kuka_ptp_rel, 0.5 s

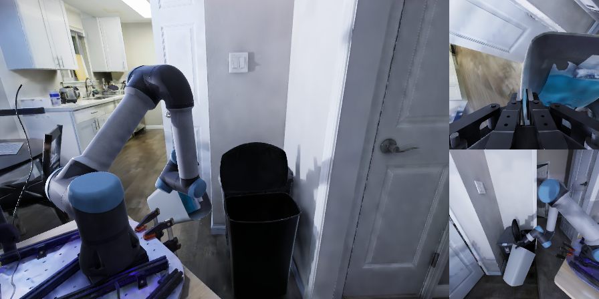R joints -171 -43 129 -218 -55 34, 498 356 766, 45 65 -61, 0 -68 -73, 4. Camera -131 -569 1262, 69 65 -33, 68 -73 -2

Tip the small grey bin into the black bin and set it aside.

PTP_REL {A1 -2.75, A2 -5.61, A3 7.33, A4 -5.02, A5 7.48, A6 -3.07}
GRIP(0.0)
